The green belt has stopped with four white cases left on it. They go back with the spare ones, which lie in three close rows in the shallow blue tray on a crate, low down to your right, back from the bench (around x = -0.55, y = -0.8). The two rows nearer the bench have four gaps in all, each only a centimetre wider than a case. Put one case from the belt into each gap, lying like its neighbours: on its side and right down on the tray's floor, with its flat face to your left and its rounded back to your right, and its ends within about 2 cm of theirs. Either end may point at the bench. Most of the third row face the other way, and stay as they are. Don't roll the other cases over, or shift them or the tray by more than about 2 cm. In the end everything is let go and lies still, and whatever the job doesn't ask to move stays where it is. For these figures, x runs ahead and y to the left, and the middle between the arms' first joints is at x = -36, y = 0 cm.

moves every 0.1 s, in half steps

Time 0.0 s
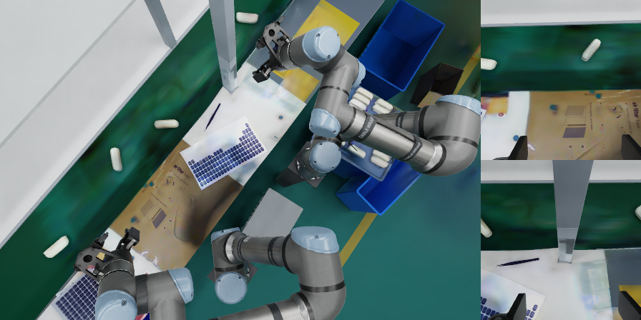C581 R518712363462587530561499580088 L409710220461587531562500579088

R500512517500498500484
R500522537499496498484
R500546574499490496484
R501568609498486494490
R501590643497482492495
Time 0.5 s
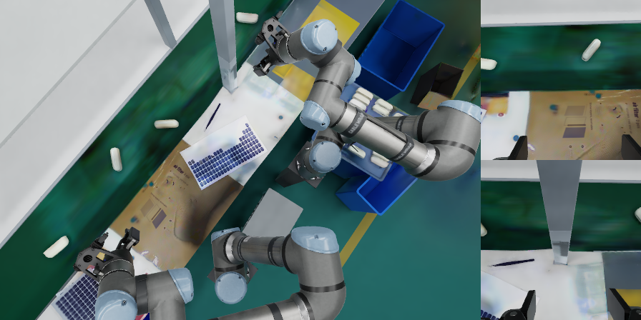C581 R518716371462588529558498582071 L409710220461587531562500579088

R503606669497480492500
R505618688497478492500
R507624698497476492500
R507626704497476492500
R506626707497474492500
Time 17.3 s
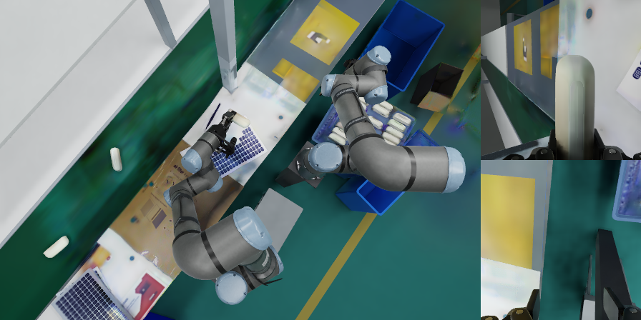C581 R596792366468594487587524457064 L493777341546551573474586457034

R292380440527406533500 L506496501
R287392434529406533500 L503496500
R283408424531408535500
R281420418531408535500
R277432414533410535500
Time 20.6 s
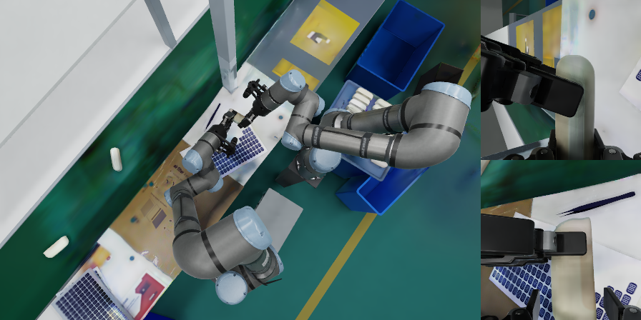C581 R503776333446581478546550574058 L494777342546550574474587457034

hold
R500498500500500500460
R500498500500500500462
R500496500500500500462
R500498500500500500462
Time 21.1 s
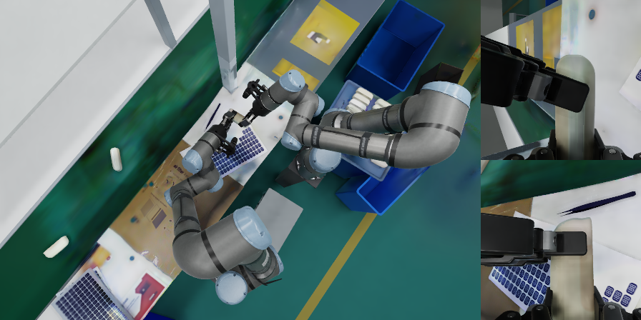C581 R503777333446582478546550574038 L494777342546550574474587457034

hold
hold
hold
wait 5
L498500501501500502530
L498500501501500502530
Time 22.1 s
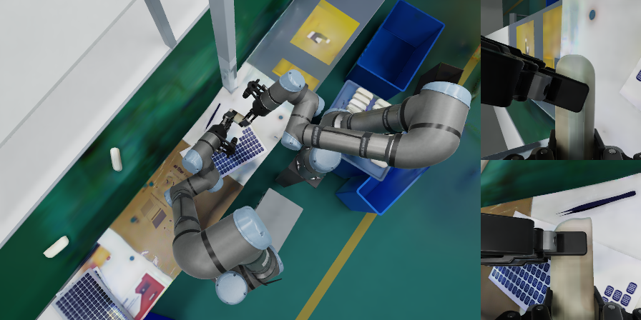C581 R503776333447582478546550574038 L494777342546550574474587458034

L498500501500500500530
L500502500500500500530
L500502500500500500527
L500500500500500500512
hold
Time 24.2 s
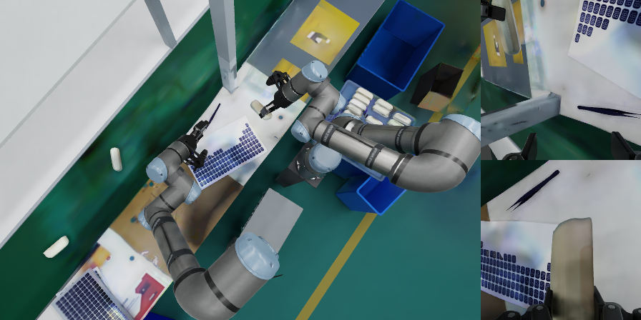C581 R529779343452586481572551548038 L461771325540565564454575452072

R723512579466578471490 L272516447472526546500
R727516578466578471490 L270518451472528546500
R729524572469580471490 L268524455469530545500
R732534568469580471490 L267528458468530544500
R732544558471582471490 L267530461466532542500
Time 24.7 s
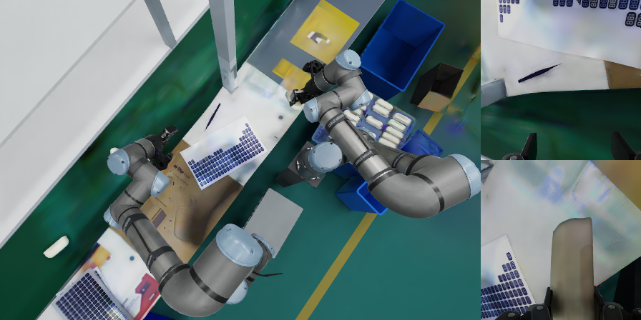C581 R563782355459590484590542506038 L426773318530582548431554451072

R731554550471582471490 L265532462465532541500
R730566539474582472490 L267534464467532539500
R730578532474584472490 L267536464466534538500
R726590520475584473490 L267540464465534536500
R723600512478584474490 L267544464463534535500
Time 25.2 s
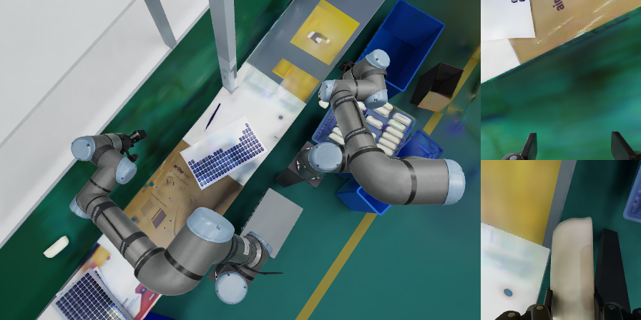C581 R597792362467593488588526461038 L391778313518594529415529457072

R716614500478586474490 L269550464462536533500
R710624489481586474490 L272554464462536533500
R702634477482586476490 L300566469464532529500
R697642467484586475490 L328578473466530525500
R686652455485588476490 L380580479471524519500
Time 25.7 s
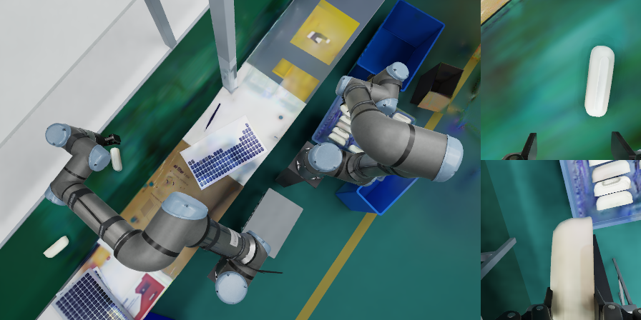C581 R628811360475596491565510425038 L359787309505600508405507469072

R678660445485588476490 L423582487476520515500
R671666438488588477490 L458562491484514509500
R667668436489588478490 L479542495489508506500
R663672434492588479490 L492524499495504504500
R660676434493590480490 L497514500
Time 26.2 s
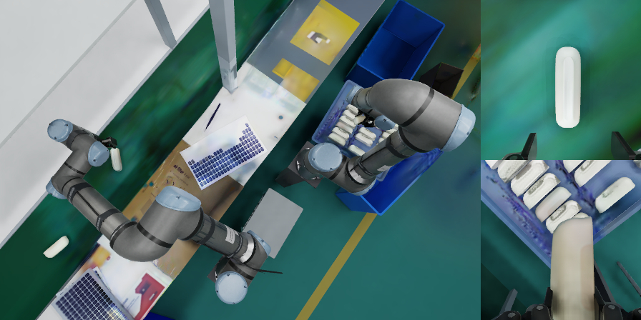C581 R654836352483598494525499403038 L352795307500600500403500476072

R655680438495590479490 L498508501
R652684437496590481490 L500506500
R643690441499590481490 L502506499
R634696446499590481490 L502504499
R602692457500584483490
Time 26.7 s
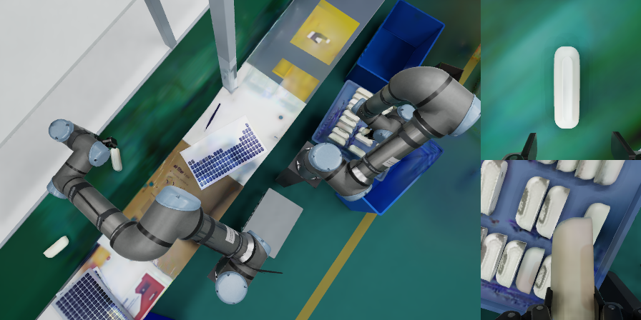C581 R676863343491600499478497402038 L352796307500600500403500476072

R575686467501578484490
R546658478502562489490
R526630488503550490490
R514588492502534493490
R508554497502520496490
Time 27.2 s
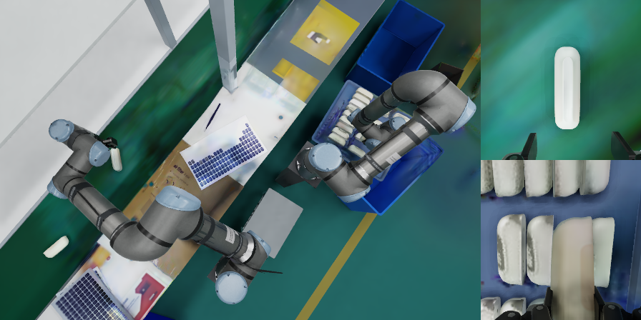C581 R683885340497600501449499414038 L352796307500600500403500476072

R504530499500512497490
R503514500500506497490
R503508500
hold
hold
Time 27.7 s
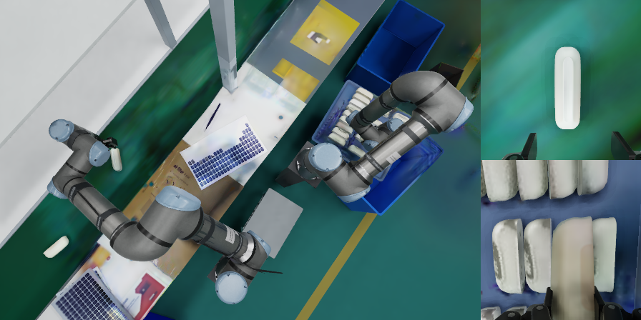C581 R684888340498600501446500416038 L352796307500600500403500476072

hold
hold
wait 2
R497516500500498503490 L502514493
R497534500 L508528487
R497550500 L510556483
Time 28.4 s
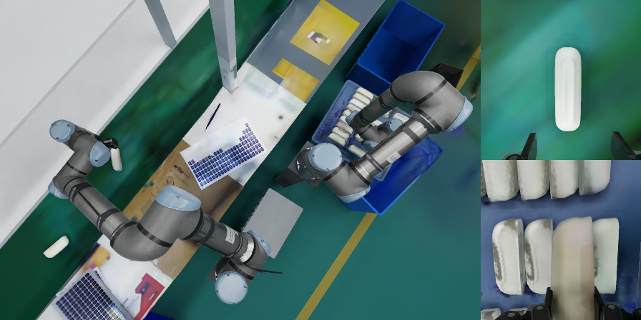C581 R684890340498600501446500416038 L352797307500600500403500476072

R496560498 L512576479
R499564498 L510584483
R499564498 L506586488
R499558498 L504578492
R499552498 L504566495
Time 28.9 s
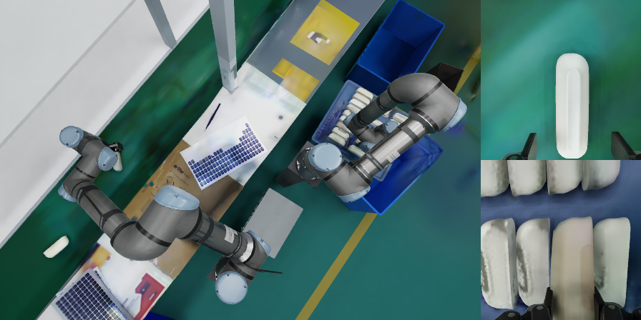C581 R684899340498600501447500415038 L353808305499600500403499476072

R499538498 L502546496
R500524500 L503532498
R500514500501500502514 L502520499499502498460
R500506500501500502514 L502514499499502498460
R500504500501500502514 L502510499499502498460
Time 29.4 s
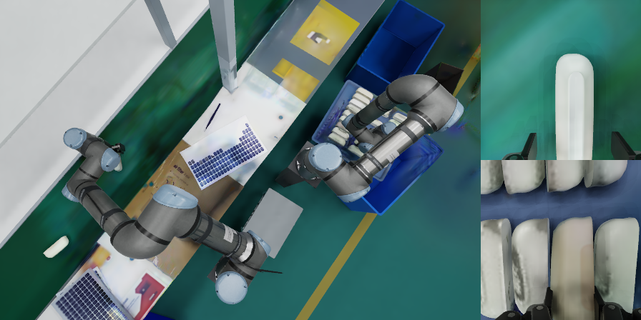C581 R684903340497600501447500415038 L354812305500600500403500476067

R499502498500500500514 L502506499
R499502498500500500514 L502504499500500500460
L500502500500500500460
L500502500500500500466
L500502500500500500466
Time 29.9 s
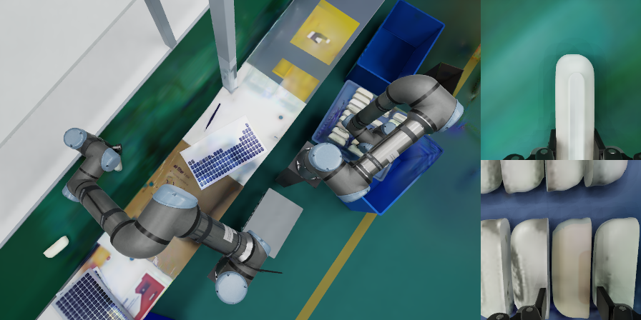C581 R684903340497600502447500415052 L354813305500600500403500477034

L500502500500500500466
hold
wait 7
R500478500500500500512 L502480499
R500456500500500500512 L502458499
R497412502501494502512 L514416499503496498490
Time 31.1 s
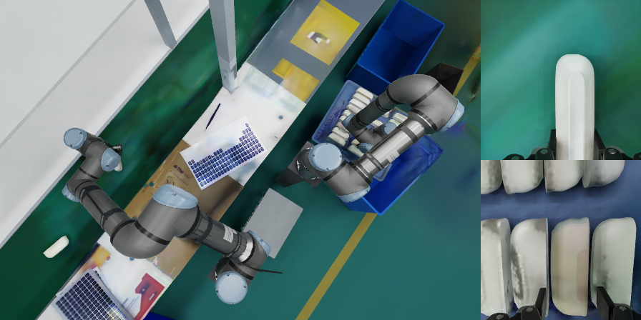C581 R683901340497600501447500415056 L354812304500600500403500477034

R494374505500488503512 L525374504506494495490
R470338513499466506500 L574360510516486491490
R448316521499446508500 L621360515524478485490
R421304531500430513500 L666382519532472479490
R401302538501420514500 L699402524535468474490
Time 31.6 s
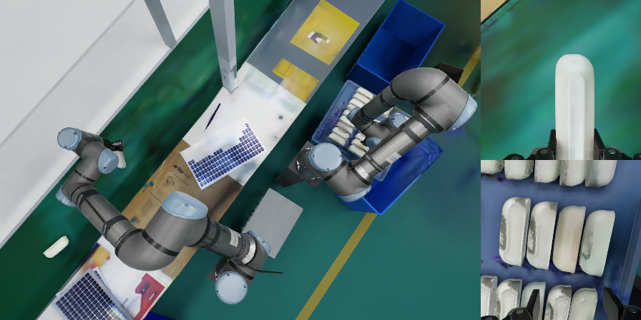C581 R678878342494600500464498407064 L366794306506599508405508469034

R385304543502416516500 L719422527536466471490
R373308547503414518500 L729438527536466468490
R364312548503412518500 L736450530535466467490
R360316549504412519500 L737456531534466465490
R356320551507412520500 L739462537535468464490
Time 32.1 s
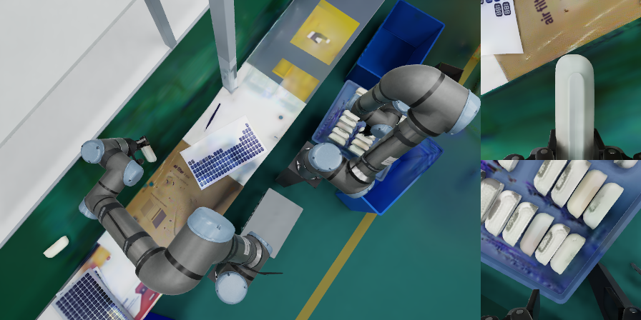C581 R660849350485599496508498400064 L400786310519594529415530456034

R352322552507412520500 L737464541534468462490
R349324552510412520500 L737466549533468461490
R345326550511412522500 L736468554532470459490
R340330546514412522500 L734470561531470457490
R335334540514412522500 L733472566531472457490
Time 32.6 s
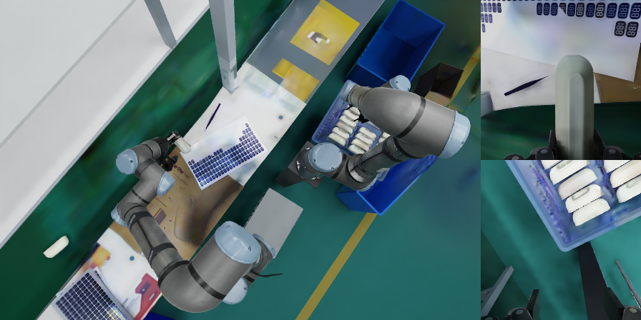C581 R637823358477597493552506415064 L436782318530582548432554451034

R329338534515414524500 L729474574530474456490
R324342528518414524500 L728476580528474454490
R318348520519414526500 L725478585527476453490
R312354512521414525500 L723478589527478453490
R307362501522416526500 L706484584524480455490
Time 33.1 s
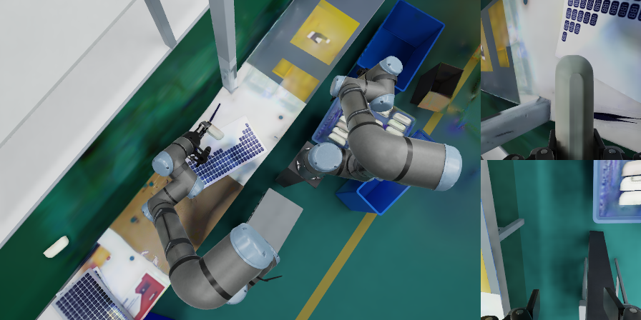C581 R610800362469594489582521446064 L469779331540566564454575452034

R301370493522416526500 L690484579522482456490
R296380479525416527500 L655488565518486464490
R293388472526416528500 L625490552513490470490
R289398460527418530500 L584492533509494481490
R287408451527418530500 L553494521506498488490
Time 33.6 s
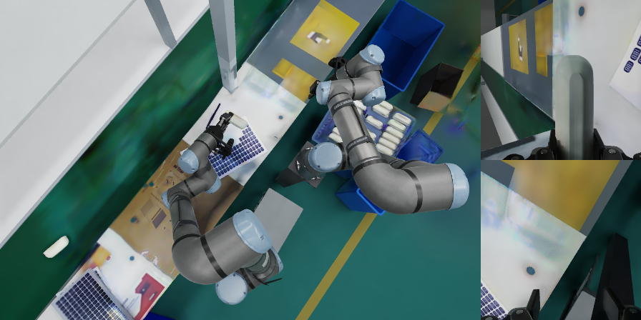C581 R580782360462591486592537489064 L491777340545552572471585457034

R283420439530420530500 L528496511502498493490
R284430430530420530500 L515496507
R283438424531420532500 L507496502
R283444419534422532500 L504496502
R285450415534422532500 L501496502
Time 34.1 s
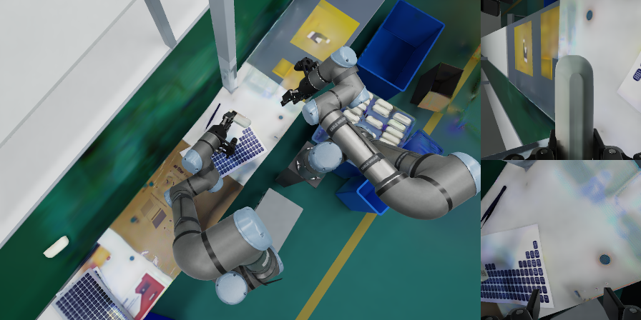C581 R547772351454587482581549533064 L494777341546551573473586457034

R286452412535424534500
R302456417533430531500
R319460423531436529500
R351468436525448524500
R380476449520458520500
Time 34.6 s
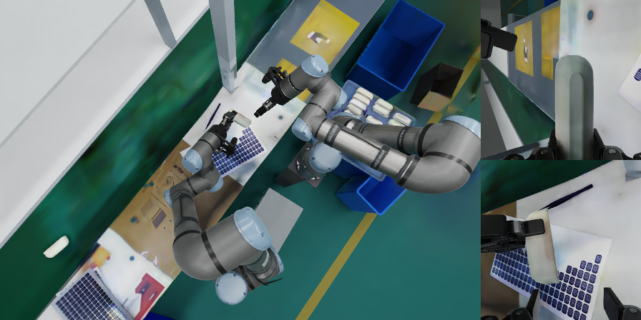C581 R520766340448583480557551564064 L494777341546550573473586457034

R419484465513472515500
R452490478509484508500
R473494487505492504500
R488496494
R493498498
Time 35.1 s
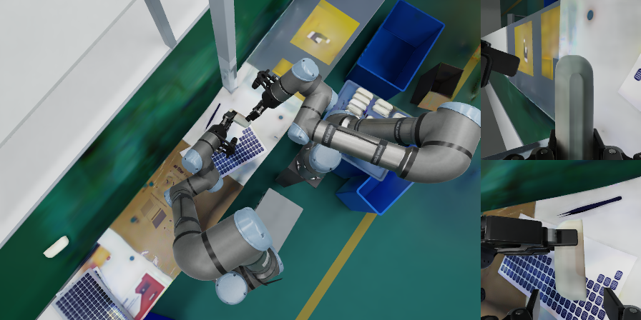C581 R511764336446582478547550573064 L494777341546551573473586457034

hold
hold
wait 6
R491520494
R480540490500498500500
R468560484
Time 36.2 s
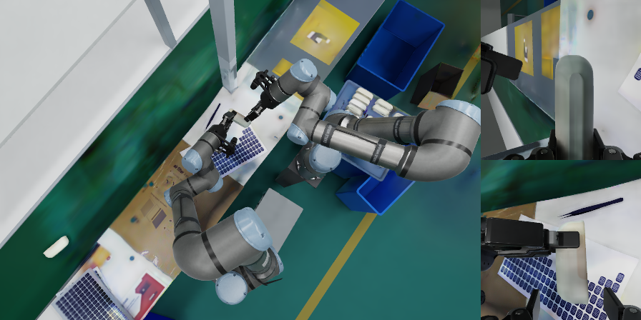C581 R509765336446582479546550573064 L493777341546551573473586457034

R459576481
R460572480
R464564482
R475546486
R486530491
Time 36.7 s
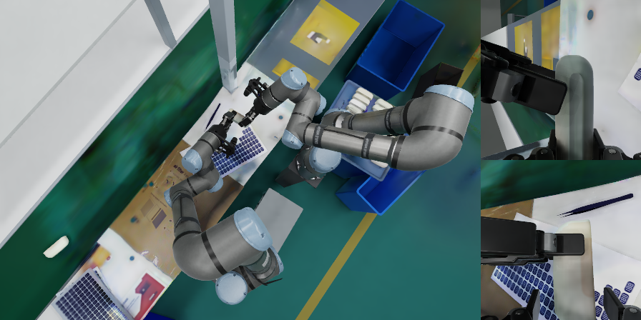C581 R503775333446582478546550574064 L493777341546551573473586457034

R494518495500500500460
R498510497500500500460
R499506498500500500460
R500504497
R502502499500500500460
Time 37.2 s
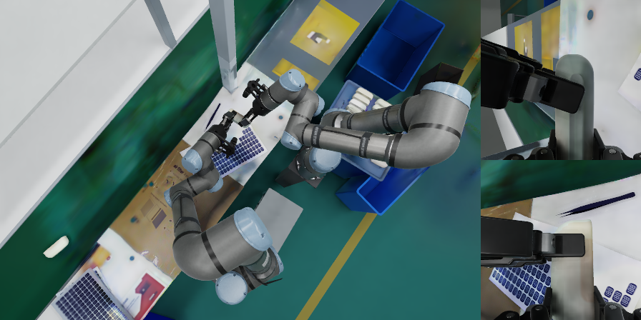C581 R503776333446582478546550573039 L493777341546551573473586457034

R500500497500500500461
R502500499500500500461
R502500499500500500461
hold
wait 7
L500500500501500502530
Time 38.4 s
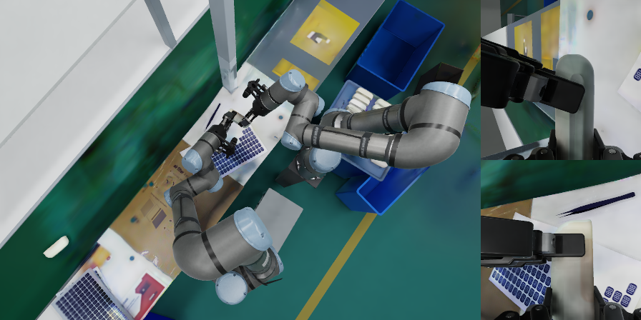C581 R503776333446581479546550573039 L493777341546551573473586457034

L500500500501500502530
L500500500501500502530
L500500500500500500530
L500500500500500500527
L500502500500500500512
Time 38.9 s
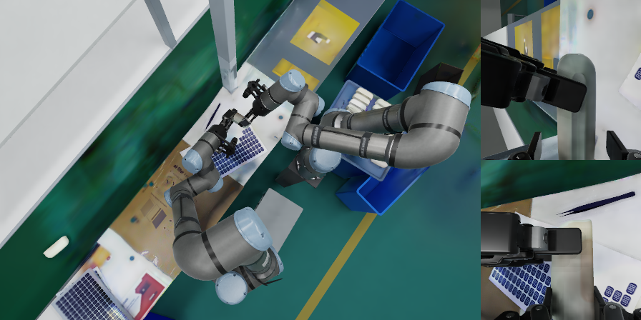C581 R503776333446582478546550573039 L493777341546550573473586458064

hold
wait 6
L490488483500500500508
L479476465500500500508
R519500509496506498490 L450456432497500500508
R539502516492512493490 L424440404494498499508
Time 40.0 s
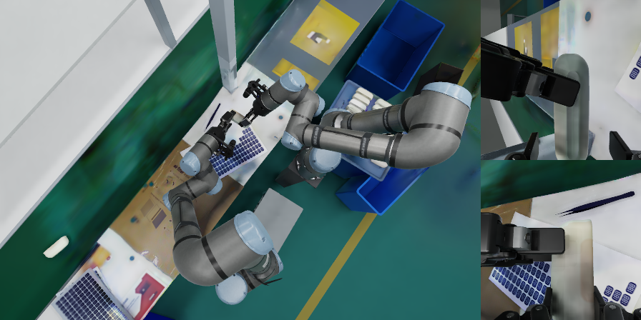C581 R503776333446582478547550573039 L491775338546551573473586457071

R584506533485526486490 L388440379482492499500
R620508545479536481490 L359442363469486498500
R660512561472550476490 L336454352459480498500
R688512570470560473490 L321462349454476499500
R706514577467566472490 L313470347450474500500
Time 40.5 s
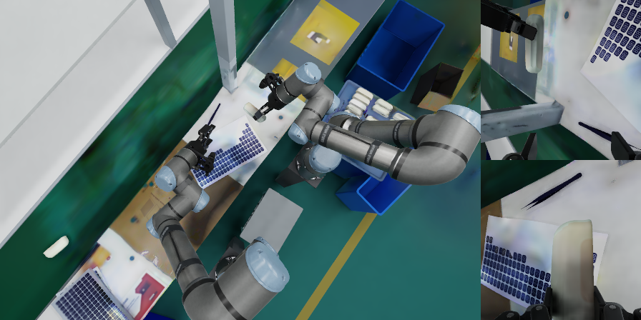C581 R522778341451585480565551556039 L469768318541562567477578442072

R717514578466570471490 L307474349450472500500
R724516578467572469490 L302478350450472502500
R726518577467574469490 L301482351450470502500
R728526573469574471490 L297484354451468504500
R728534570469576471490 L296488355452466506500
